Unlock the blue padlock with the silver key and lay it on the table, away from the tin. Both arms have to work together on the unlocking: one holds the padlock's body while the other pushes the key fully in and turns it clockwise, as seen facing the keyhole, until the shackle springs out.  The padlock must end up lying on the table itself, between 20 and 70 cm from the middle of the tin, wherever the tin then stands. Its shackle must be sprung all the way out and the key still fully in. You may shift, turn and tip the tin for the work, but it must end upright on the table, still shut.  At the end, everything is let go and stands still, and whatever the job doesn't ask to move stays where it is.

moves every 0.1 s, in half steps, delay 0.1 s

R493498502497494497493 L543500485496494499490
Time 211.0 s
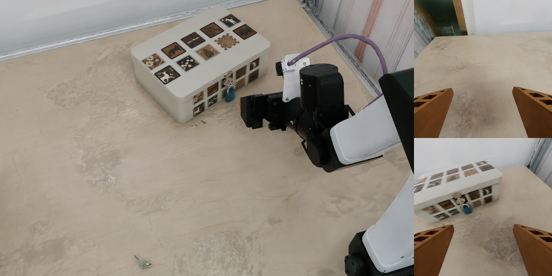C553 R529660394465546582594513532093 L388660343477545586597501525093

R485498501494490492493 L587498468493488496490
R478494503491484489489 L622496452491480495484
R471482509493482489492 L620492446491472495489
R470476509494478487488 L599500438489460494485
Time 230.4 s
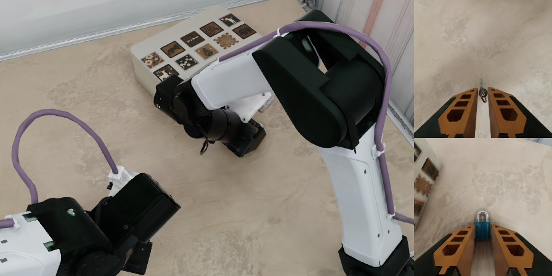C553 R522674383551573546569498427022 L466660321493585552597519482013

hold
R500502500
R500504500
R500504500500500500520
R500504500500500500520
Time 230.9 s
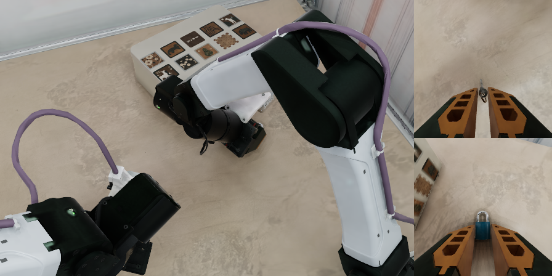C553 R522674383551572546569498427025 L466660321493585552597519482013

R500504500500500500514
R498504499
R498504499
R498504499
R496500499486500516500
R497498497473500529500
R493496496459500545500
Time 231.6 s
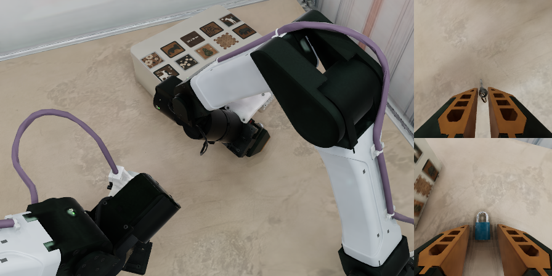C553 R522674383551572546569497427041 L466660321493585552597519482013

R490494492449498557500
R489492490443496561500
R484488484443492561500
R481486481443490563500
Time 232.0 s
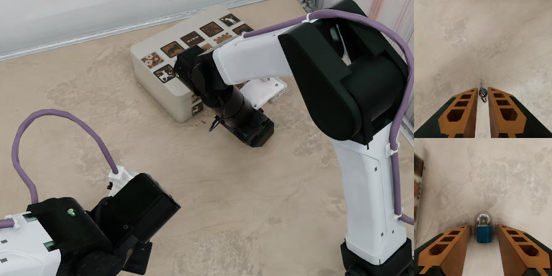C553 R522675384534590528566497425041 L466660321493585552597519482013

R480482477445490564500
R479480476447490564500
R477480480447490564500
R477486482447490564500
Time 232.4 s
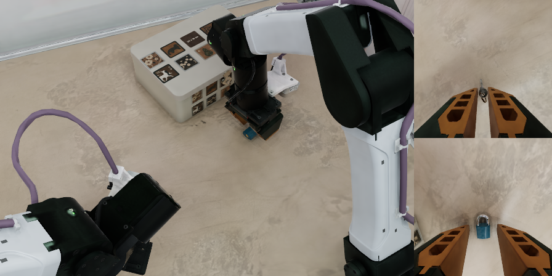C553 R522674384508600504566497425041 L466660321493585552597519482013

R480494478445490564500
R481496475445492564500
R479492474447492564500
R479486476462494550500
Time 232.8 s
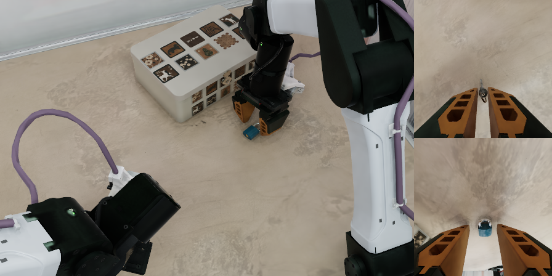C553 R522675385483596479568496426041 L466660321493585552597519482013

R479482474477494537500
R481484475486496523500
R484484480490496518500
R486486485493498515500
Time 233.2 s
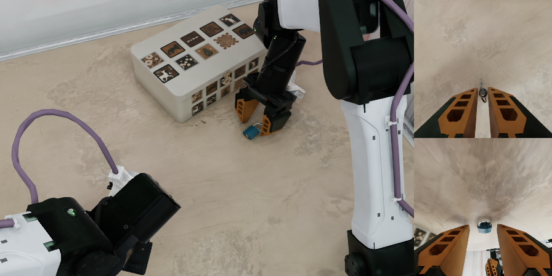C553 R522675384472591469569497428041 L466660321493585552597519482013

R487488487494498513500
R491490490494500511500
R494492494497500508500
R499494497
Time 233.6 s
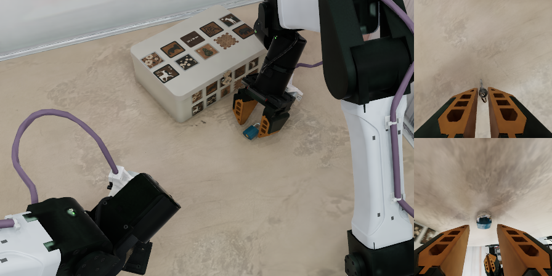C553 R520674382468589467570498428041 L466660321493585552597519482013

R500498500
hold
hold
hold
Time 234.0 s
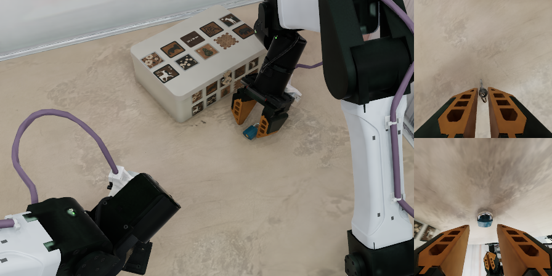C553 R519673382466588466570499429041 L466660321493585552597519482013

R503504499500504500496
R505510497497506501500
R505514497497506501495
R504516501497506501500
R503514505499506502500
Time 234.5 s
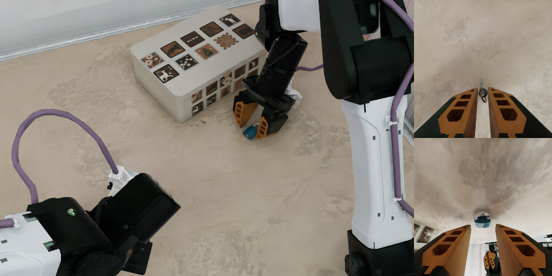C553 R520674381466587465570499428036 L466660321493585552597519482013

R501514504
R501514504
R503514505
R502514507
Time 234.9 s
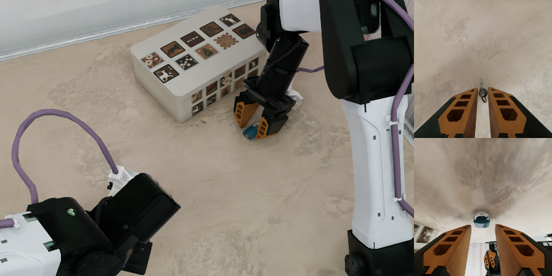C553 R520674381465587465569499428035 L466660321493585552597519482013

R502514507
R502512507
R500510506
R501506504
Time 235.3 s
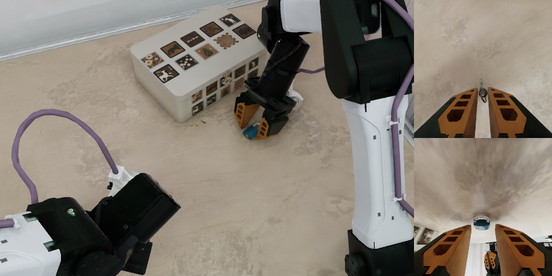C553 R520675381464587465569499427035 L466660321493585552597519482013

R499504502
hold
hold
R500504500
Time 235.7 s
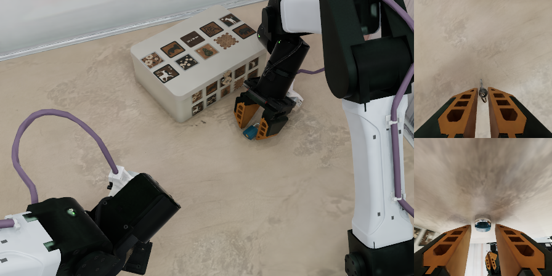C553 R520675381464587466568499427035 L466660321493585552597519482013

R499508502
R500508500501500498494
R500508500501500498494
R503508499
R505508497
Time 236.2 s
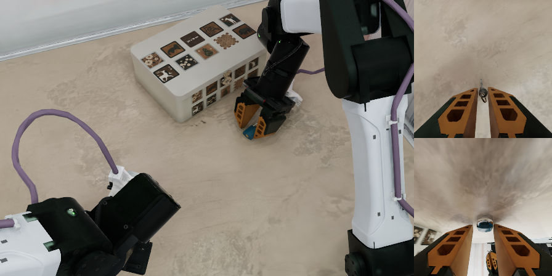C553 R519675382463587466567500426030 L466660321493585552597519482013

R505508497
R505508497
R505508497499498497492
R503506497499498497492
R504506495499498497484
R505506497499498497486
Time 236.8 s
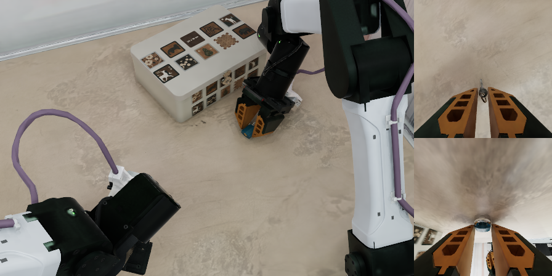C553 R519675382462586467567501426023 L466660321493585552597519482013

R505506497499498496486
R503506497499498496492
R505506497499498497492
R505506497499498497492
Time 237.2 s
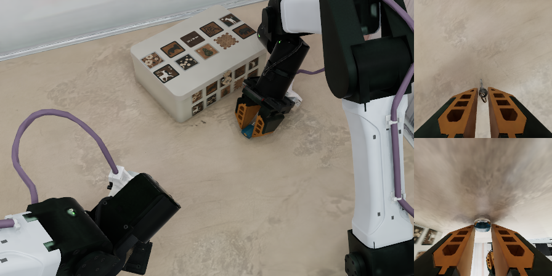C553 R519675382462586467567501426022 L466660321493585552597519482013

R505506497
R503506497
R505506497
R503506497
R503506497
R505506497
R505506497
R497474490502496501490 L504486518508516501500
R489442484507492504490 L510472539518532502500
R471420473513488513490 L517458556527546503500
R457398464519484519490 L521448568534554501500
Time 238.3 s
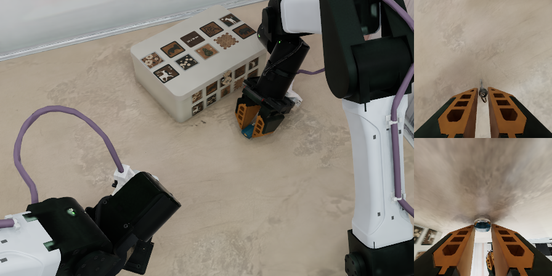C553 R519675381462586466567500426022 L468660323495584554594522475013

R432386458526480528490 L520440572539556498500
R409382457531476534490 L526434572541560497500
R399392455531476538490 L530430573542562495500
R395400460533478541490 L534428573542564495500
